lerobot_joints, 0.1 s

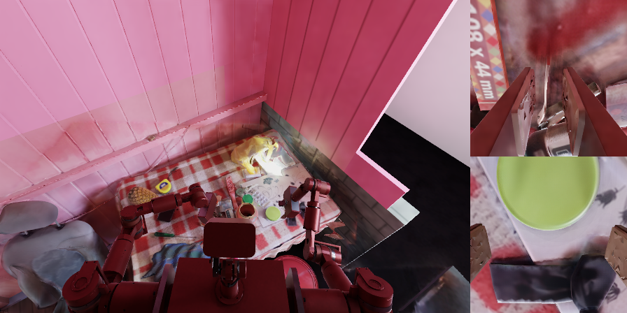R joints 152 -92 -77 -62 3 112 -94, 488 -262 59, 1 24 -97, 100 -3 0, 74. L joints 8 84 2 -69 -83 67 -141, 450 110 29, -4 -26 -97, 98 -18 0, 16. Camera -80 -17 1224, 63 2 -78, 3 -100 0
{"right_j1.pos": 151.9, "right_j2.pos": -92.0, "right_j3.pos": -76.9, "right_j4.pos": -61.7, "right_j5.pos": 3.0, "right_j6.pos": 112.5, "right_j7.pos": -93.6, "right_grip.pos": 100, "left_j1.pos": 7.7, "left_j2.pos": 84.2, "left_j3.pos": 2.0, "left_j4.pos": -68.8, "left_j5.pos": -82.6, "left_j6.pos": 67.4, "left_j7.pos": -141.4, "left_grip.pos": 22}

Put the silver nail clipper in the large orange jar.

{"right_j1.pos": 151.9, "right_j2.pos": -92.0, "right_j3.pos": -76.9, "right_j4.pos": -61.7, "right_j5.pos": 3.0, "right_j6.pos": 112.5, "right_j7.pos": -93.6, "right_grip.pos": 100, "left_j1.pos": 7.9, "left_j2.pos": 84.2, "left_j3.pos": 2.1, "left_j4.pos": -68.5, "left_j5.pos": -82.6, "left_j6.pos": 67.1, "left_j7.pos": -140.7, "left_grip.pos": 22}
